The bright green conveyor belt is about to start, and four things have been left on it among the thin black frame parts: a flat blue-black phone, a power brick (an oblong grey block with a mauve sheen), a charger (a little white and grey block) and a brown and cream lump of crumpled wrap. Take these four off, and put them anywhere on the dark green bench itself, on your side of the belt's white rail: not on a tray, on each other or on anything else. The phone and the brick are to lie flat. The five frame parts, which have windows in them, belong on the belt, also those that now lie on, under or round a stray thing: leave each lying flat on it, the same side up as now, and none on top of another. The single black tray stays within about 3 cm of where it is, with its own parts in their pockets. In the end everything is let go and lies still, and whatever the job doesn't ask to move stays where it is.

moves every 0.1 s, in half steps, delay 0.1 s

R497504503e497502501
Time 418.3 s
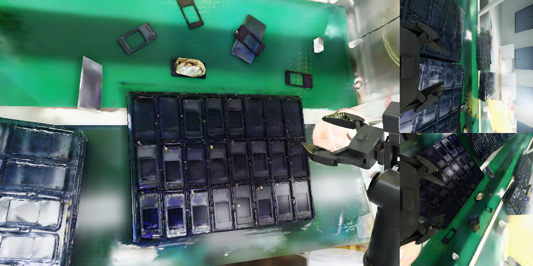C568 R625660286460583538571502570093e648636191 L400658249498558581600501502093e467646155

R490512511500496500500e493508508
R477526524500492500500e483516520
R461540538502488501500e474524529
R440550548502482501500e465528537
R423558557503476499500e457530549
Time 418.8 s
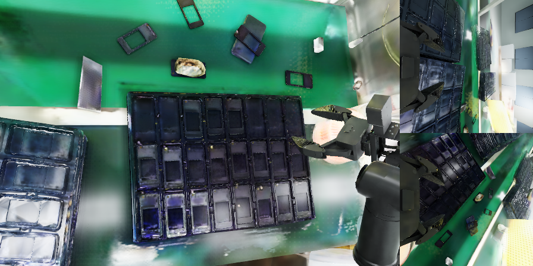C568 R617668293457583535564500577093e643640197 L400658249498558581600501502093e467646155

R399562564505470497500e450532557
R374564566508464496500e441530565
R350560569510456495500e435526571
R325554566513450494500e430520580
R306546561518444489500e425514583
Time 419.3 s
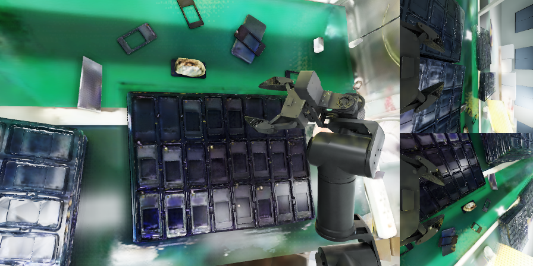C568 R590682309452583528538491592093e631646211 L400658249498558581600501502093e467646155

R290534552523438486500e422504586
R280524536526434485500e419494587
R281514522531432483500e419484587
R286508507534428479500e420476586
R302506495535426478500e420466584
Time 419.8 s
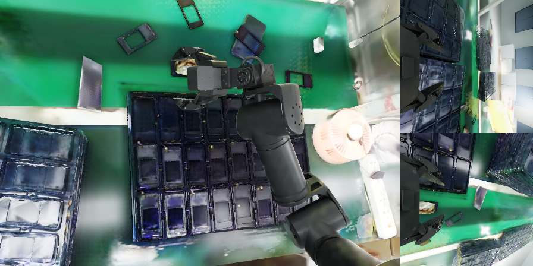C568 R532690318452585519472464589093e610644234 L400658249498558581600501502093e467646155

R324506485538428474500e424458579
R351510479538430472500e429452572
R378514475537430470500e433448565
R413518484535436469500e439446558
R441520494531444468500e446446550
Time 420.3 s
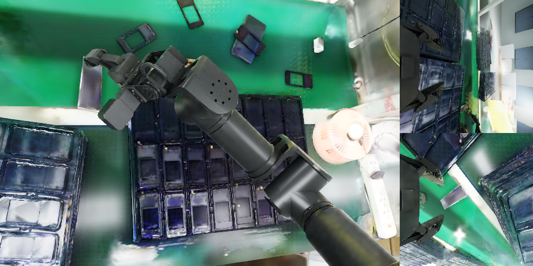C568 R497694313461590520419456539093e593633251 L400658249498558581600501502093e467646155

R468520502529450467500e452448543
R484516510526456471500e461452536
R499514516521466473500e468458528
R508510520518474476500e474464521
R509506518514480483500e482474515
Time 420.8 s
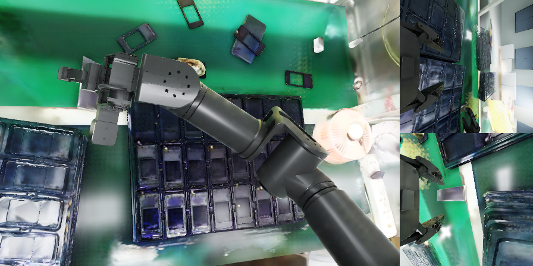C568 R493699314474593527404473502093e584623259 L400658249498558581600501502093e467646155

R507502511507488490500e491484510
R503500505503496497500e495494503
hold
hold
hold
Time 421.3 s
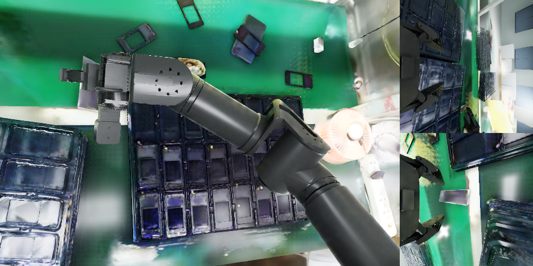C568 R494699317478593530402479494093e582620260 L400658249498558581600501502093e467646155

hold
R502508492496498499482
R507518485490498499482
R507524490492500499485
R505524497496500499493
R503528499
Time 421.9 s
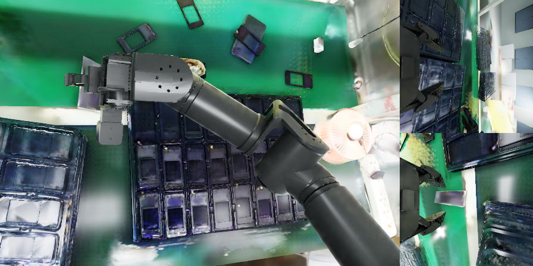C568 R495703314478594524402479493075e581620260 L400658249498558581600501502093e467646155

R504528501
R503526503
R501526503e492490504
R502520501e494490506
R506514506
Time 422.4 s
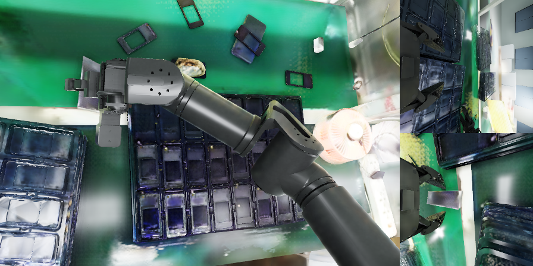C568 R495710313478595524403479493075e578619260 L400658249498558581600501502093e467646155

R504508506501502498460
R501502504500502500460
R499498504502500501464
R503500505502500501475
R501500503500500500475
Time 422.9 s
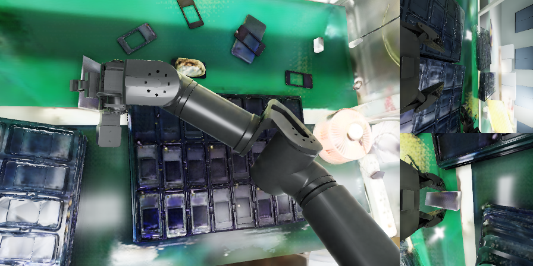C568 R495711314478594524402479493056e578619260 L400658249498558581600501502093e467646155

R501500503500500500475
R501494503
R499488502
R500478500e514488515
R500470500e520486517
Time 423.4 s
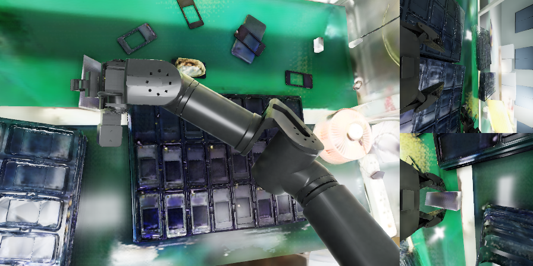C568 R495709313478595523403479494056e579619261 L400658249498558581600501502093e467646155

R504478506
R503480503
R504474501
R501480503
R503478503
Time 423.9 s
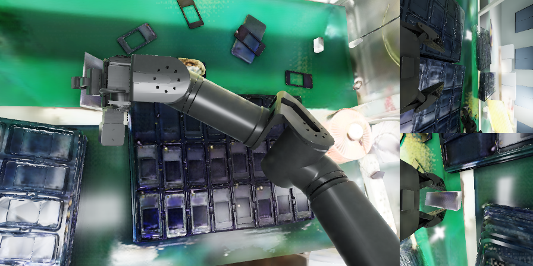C568 R496704314478595524402479493056e583617263 L400658249498558581600501502093e467646155

R508474502
R511470504
R512472502
R508484502
R508484501e517488512
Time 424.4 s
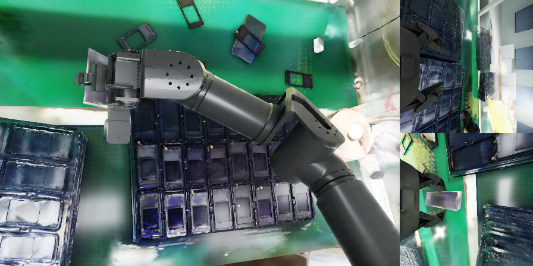C568 R499698315478594525402479493056e588616265 L400658249498558581600501502093e467646155

R515480500e523488514
R513484506
R511484504
R516480501
R512484502
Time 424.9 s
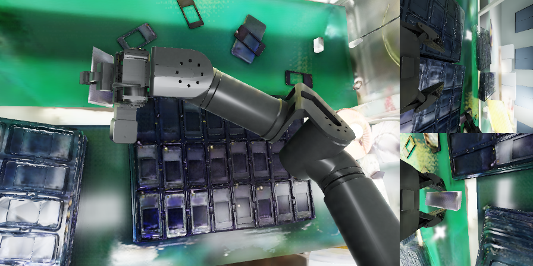C568 R502694315478594524402479493056e592615267 L400658249498558581600501502093e467646155

R514488502
R517484499
R516488503
R513488500
R519486500
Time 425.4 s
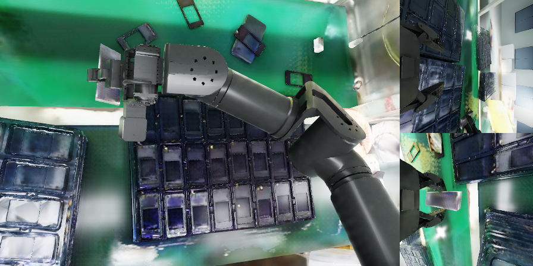C568 R506692315478594524402479493056e597615268 L400658249498558581600501502093e467646155

R527484502
R527484502
R517488499
R509494499
R505496497
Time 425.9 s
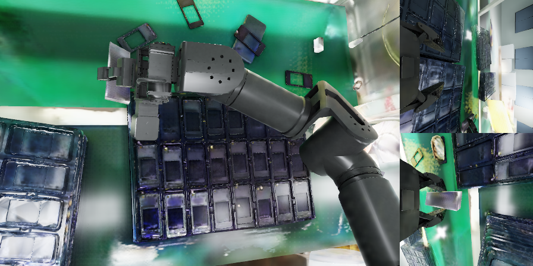C568 R511689315478594525402479493056e602614268 L400658249498558581600501502093e467646155

R504496499
R504496501
R506496500
R506496500
R506496500
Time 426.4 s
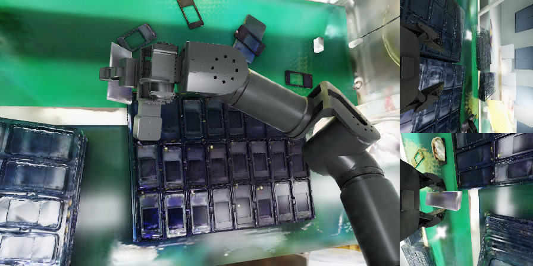C568 R512688315478594525402479493056e603614268 L400658249498558581600501502093e467646155

R506496500
R506496500
R503496499
hold
hold
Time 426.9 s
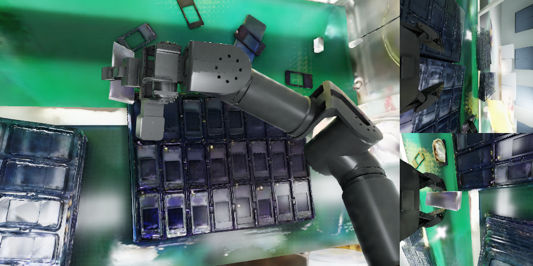C568 R513687315478594525402479493056e604615268 L400658249498558581600501502093e467646155

hold
R501504492e501504498
R502516469504500495490e503516490
R499530439507498490490e504530482
R493540399507496490490e507542473
R492538369506496494490e511548466
R492530344503496497490e514552458
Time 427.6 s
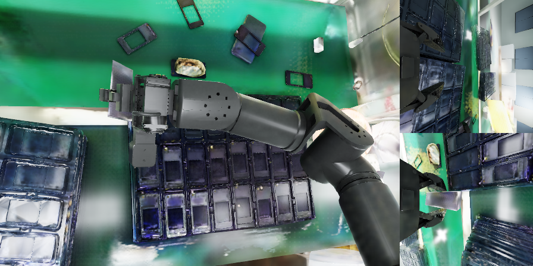C568 R512693299484594531401486492056e606622263 L400658249498558581600501502093e467646155

R496516331e515554454
R498500323496500505490e515550452
R500486330491502510490e517544453
R507480349489500509490e516538457
R508478385489502509490e513528466
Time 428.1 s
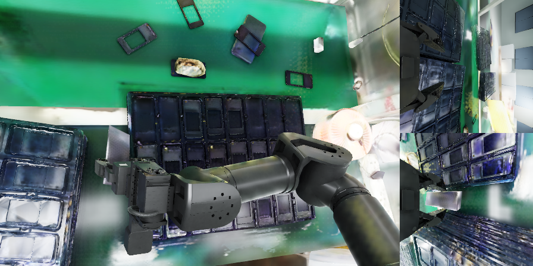C568 R513693262482594529402483494056e609632254 L400658249498558581600501502093e467646155

R505486426492502506490e507516479
R501494471e502506492
R500498494
hold
hold
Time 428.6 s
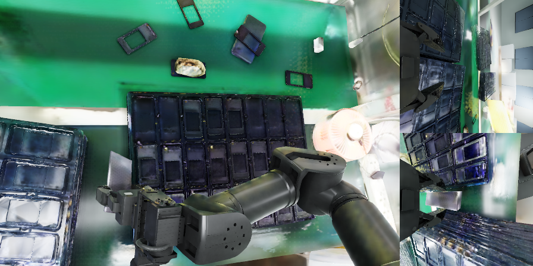C568 R514690250479595525402480496056e610635249 L400658249498558581600501502093e467646155

hold
R490504499
R480510498
R477516499
R477518501
R479520501
R481520500e482494509
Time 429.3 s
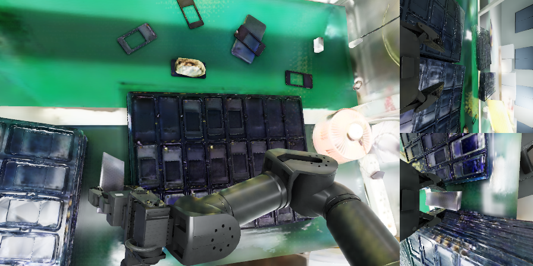C568 R509694249479595525402479497056e607636249 L400658249498558581600501502093e467646155

R487524500e486492510
R491526503
R495528503
R497528501
R501530498
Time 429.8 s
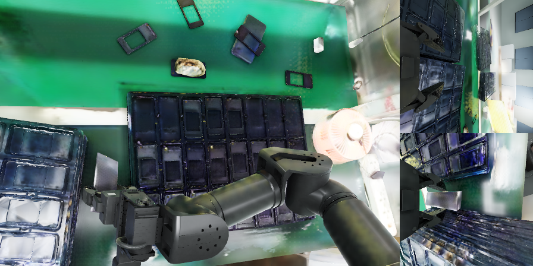C568 R507700250479595525402479497056e604636249 L400658249498558581600501502093e467646155

R501530498
R501530498
R499530497
R501528498
R501526498
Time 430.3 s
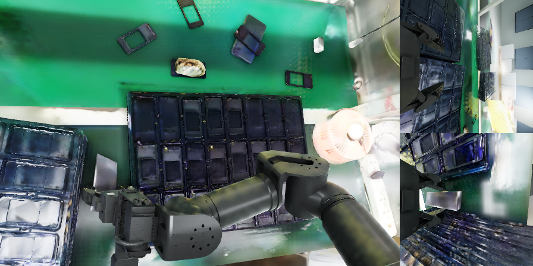C568 R507707249479595525402479497056e604637247 L400658249498558581600501502093e467646155

R500520500e497498503
R500516500e496496505
R497508501502500501514
R497504501500500500509
R497502501500500500506
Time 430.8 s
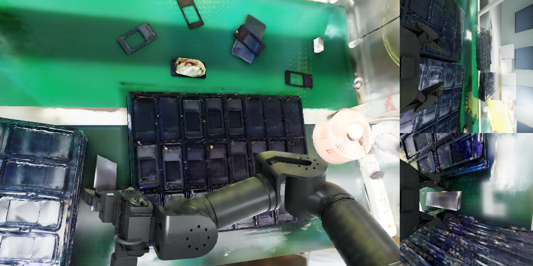C568 R507710249479595525402479497062e604637247 L400658249498558581600501502093e467646155

hold
R499494502
R499488502
R499480502
R501474503
R501472503
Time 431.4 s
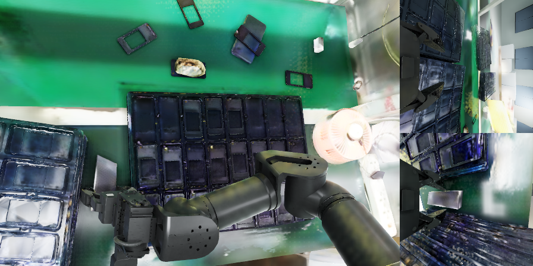C568 R507707249479595525402480496063e604637248 L400658249498558581600501502093e467646155

R501472503
R503474503
R504474501
R506474502500500500506
R506472502500500500506
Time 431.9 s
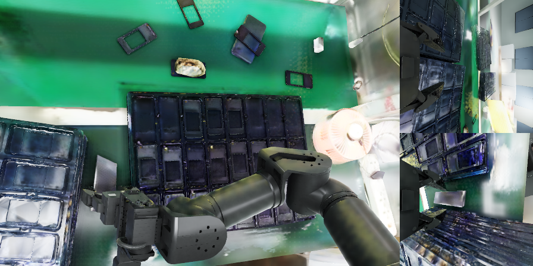C568 R508700249479595525402480496064e605635250 L400658249498558581600501502093e467646155

R510474503500500500515e507484519
R510476501500500500512e508482520
R514478502500498500522
R517478499500498500517
R520480502500500500512
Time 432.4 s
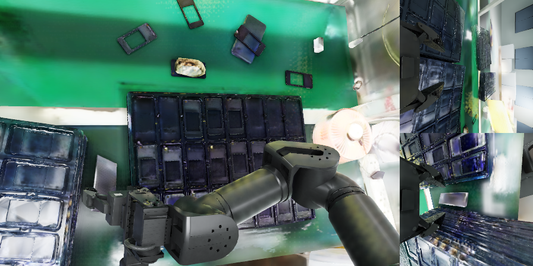C568 R511694249479595525402480496088e607633253 L400658249498558581600501502093e467646155

R518480502500500500505
R511488504
R502494501e499490510
Re498492508
hold
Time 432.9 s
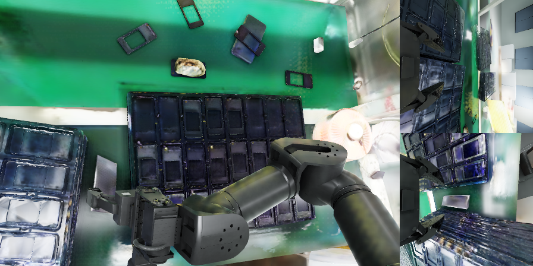C568 R513691250479595525402480496092e609631255 L400658249498558581600501502093e467646155

hold
hold
R501504509497504501500e502500501
R502508532493514502500e506498502
R506514571487532502500e510496503
R512518607482548505500e511496504
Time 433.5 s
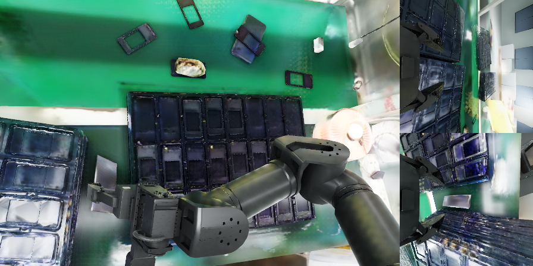C568 R513693256480596522403478507092e610630255 L400658249498558581600501502093e467646155

R523518636479560508500e518494504
R539516658474572510500e522492505
R559512677470582514500e525490506
R578508683471588518500e527488507
R597506681472592521500e530488505
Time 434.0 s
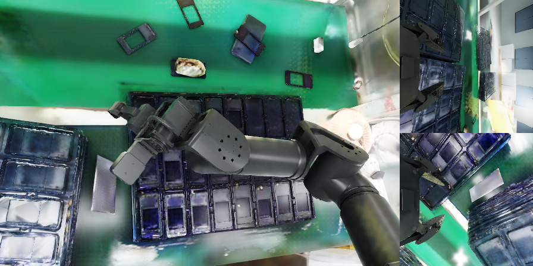C568 R523696294479597510431478569092e615628257 L400658249498558581600501502093e467646155

R614504667472592522500e530488503
R622502649472588522500e530488503
R625500627474582523500e528488503
R617498601479574520500e527488502
R602500575482560517500e523490501
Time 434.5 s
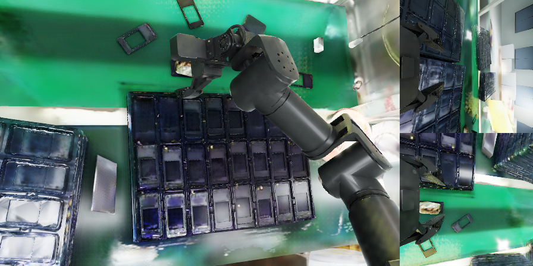C568 R552696330465593508503493600092e622625257 L400658249498558581600501502093e467646155

R576500550487544515500e515494499
R550502529491528508500e509498499
R520502509495512503500e502498501
R504502501
hold
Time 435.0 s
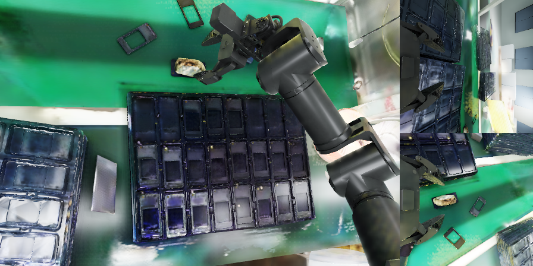C568 R562696336461591509524500597092e624624257 L400658249498558581600501502093e467646155

hold
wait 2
R497512503500500500477
R492522504500500500477
R494528500500500500481
R497526501500500500492
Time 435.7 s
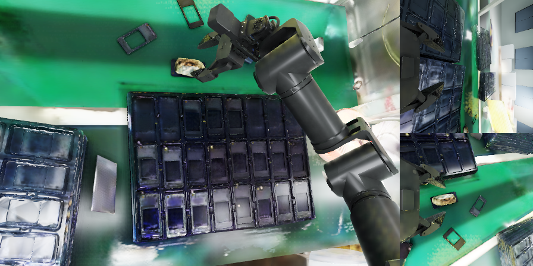C568 R561699337460591510524500597071e623625257 L400658249498558581600501502093e467646155

R501530498
R501532496
R501530496
R501528496
R501522496
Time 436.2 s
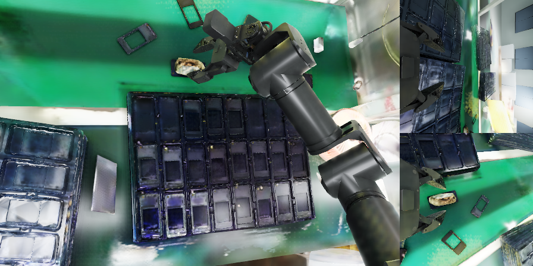C568 R561705338460591510524500597070e621626257 L400658249498558581600501502093e467646155

R501518496
R501512498500498500460
R501506496500498500460
R501504496500500500460
R501504498498500499460
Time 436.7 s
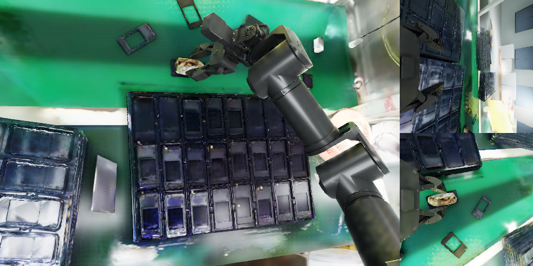C568 R561708337460591510524500597038e620626257 L400658249498558581600501502093e467646155

R501502498498500499468
R501502498500500500474
R501504498500500500475
R503504499500500500475
R503498499
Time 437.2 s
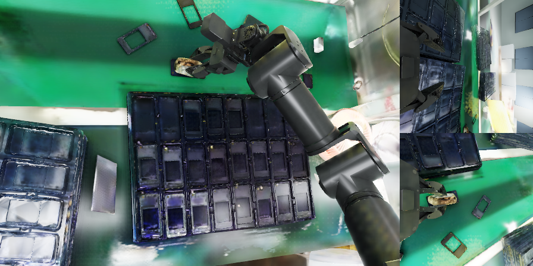C568 R561708337460591510524500597026e620626257 L400658249498558581600501502093e467646155

R503492499
R501482498
R500472500
R497468501500500500478
R499468504500500500479
R496464505502500501479
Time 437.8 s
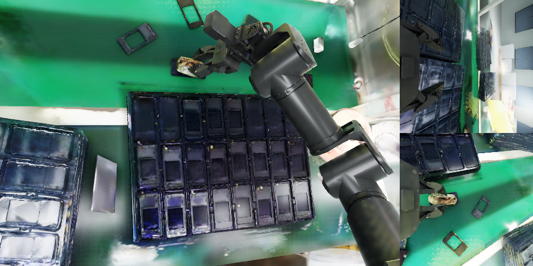C568 R561703336461592509524501597022e622626257 L400658249498558581600501502093e467646155

R496464505
R496466505
R498466506
R498476506
R496486505
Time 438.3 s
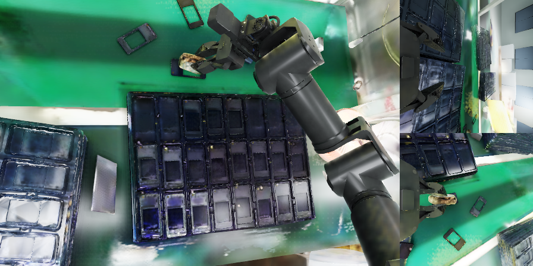C568 R561697336461592509524500597022e623624258 L400658249498558581600501502093e467646155

R499492504
R499492504
R499494504
R497494503
R499494504
R499496502
hold
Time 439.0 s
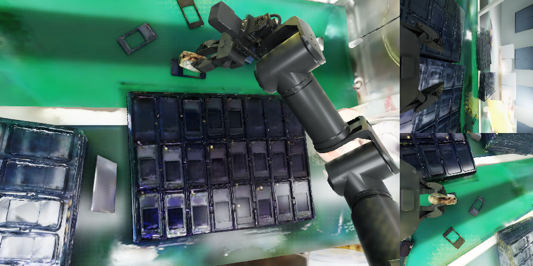C568 R561696337461591510524500597022e624624258 L400658249498558581600501502093e467646155

hold
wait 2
R481496494501496503490e499500502
R430486471504486506490e497498503
R367478430509474511490e494496504
R324476376508464515490e494496506
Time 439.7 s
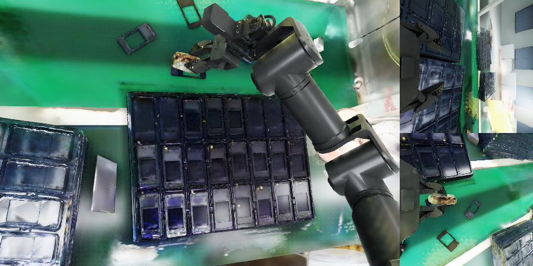C568 R547693331455589509516498599022e623623259 L400658249498558581600501502093e467646155

R320484316502456513490e491494508
R340494268495452509490e491494508
R384502242490454505490e493494508
R432506247489458503490e498494506
R474508288489466501490e501496503
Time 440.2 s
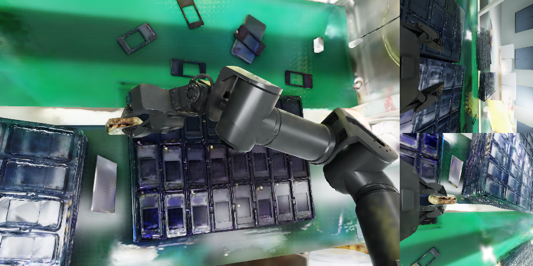C568 R512691274448584486479503598021e622622260 L400658249498558581600501502093e467646155

R497508365492478498490e501496503
R504504449497490497490e499498502
R502500494
hold
hold
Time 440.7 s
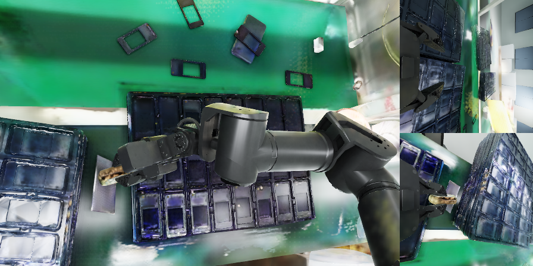C568 R512692257451584478469506595021e620622261 L400658249498558581600501502093e467646155

hold
R489504475500496500490e487504500
R469514412504486495490e454508506
R462522343507472490490e416508513
R475522311512460489490e397502513
R503524339517458487490e405496509
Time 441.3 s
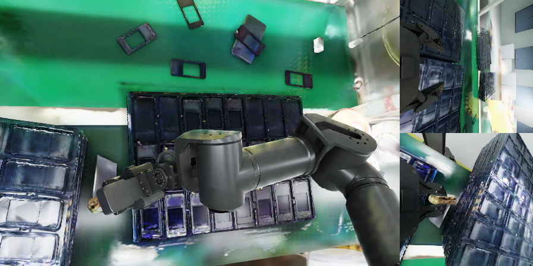C568 R506696232459588476455503589021e610623262 L400658249498558581600501502093e467646155

R515518400514470490490e434494504
R509506459508486496490e472496502
R504502495
hold
hold
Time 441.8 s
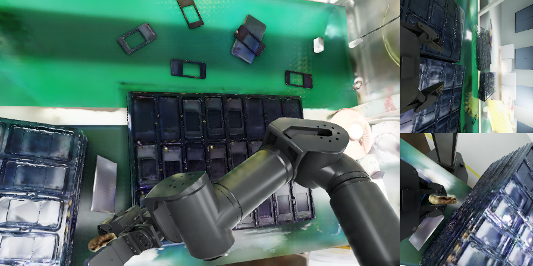C568 R508698219467592477443500582021e599622263 L400658249498558581600501502093e467646155

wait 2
R498512499
R498524499
R503532499
R505530497
R505520497
R504520499
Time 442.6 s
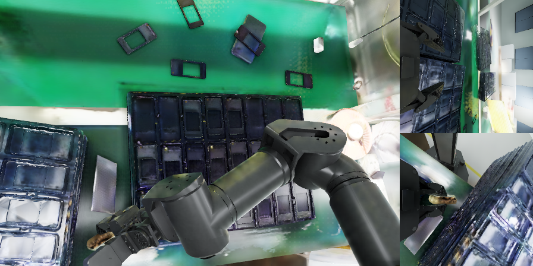C568 R508703219467592478443499582021e599623262 L400658249498558581600501502093e467646155

R503522499
R505522497
R505516497e501496504
R503514497e501496504
R504512499498500499532
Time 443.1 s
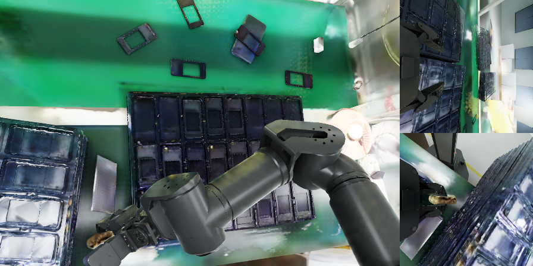C568 R507707219466591477443499582021e599623262 L400658249498558581600501502093e467646155

R504508499498500499533
R504506499499500497527
R502504501501500498511
R502496501500500500540
R502490501500500500540
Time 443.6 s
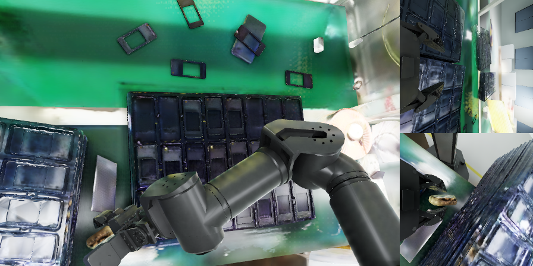C568 R508708219467591477443500582059e599623262 L400658249498558581600501502093e467646155

R500478500500500500533
R498470499500500500516
R497478501500500500505
R497478501
R498474499
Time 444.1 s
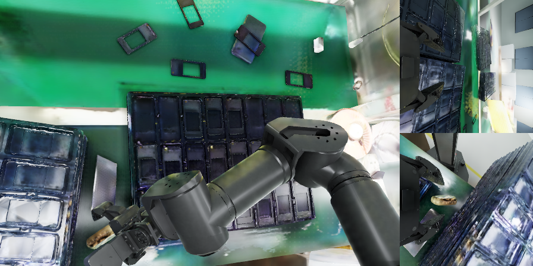C568 R508703219467592477443501582093e599622263 L400658249498558581600501502093e467646155

R496478501
R496490501
hold
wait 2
R495498509499504502500e504502499
R483496534499516504500e509504497
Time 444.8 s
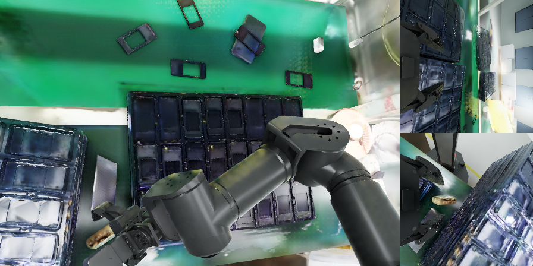C568 R508700220466591477444500583093e599621263 L400658249498558581600501502093e467646155

R468494572497532503500e514506496
R459492613494546504500e519508493
R465488648494560506500e527510494
R479488676492570506500e532510491
R501488694488576505500e535512490
